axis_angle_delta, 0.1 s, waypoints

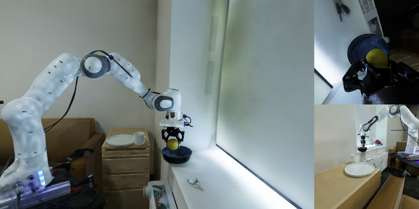R 608 -348 135, 0 0 -100, -33 94 0, 66. Camera -207 -847 516, 79 60 -13, 61 -79 0

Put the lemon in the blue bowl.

position: 1.6 -1.8 -3.1; rotation: -0.29 -0.38 0.88 0.5; gripper: 2.6
